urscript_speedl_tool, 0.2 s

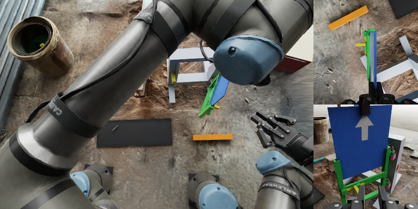R 321 560 112, -57 35 75, 79 -2 61, 22. L 211 467 230, 1 100 3, -92 -1 40, 4. Camera 831, -4 96 27, 100 4 0

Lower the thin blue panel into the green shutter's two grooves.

speedl(in_tool([0.000, 0.000, 0.000, 0.00, 0.00, 0.00]), a=5) # right
rq_move(190) # right
speedl(in_tool([0.003, 0.001, 0.147, 0.00, 0.00, 0.00]), a=5) # left
rq_move(255) # left
